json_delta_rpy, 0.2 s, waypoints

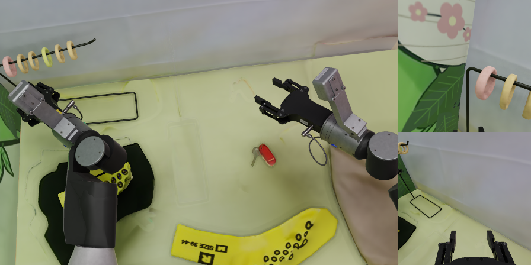R 520 -132 204, 69 64 -33, 65 -76 -10, 50. L 591 376 167, 70 64 -33, 70 -70 12, 34. Camera 141 59 1091, 33 -4 -94, -12 -99 0

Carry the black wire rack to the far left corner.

{"right": {"position": {"x": 0.0, "y": 0.2, "z": 0.2}, "rotation": {"roll": 0.0, "pitch": 0.0, "yaw": 0.1}}, "left": {"position": {"x": -17.7, "y": -17.7, "z": 8.1}, "rotation": {"roll": 0.0, "pitch": 0.0, "yaw": -1.0}, "grip": 0.63}}
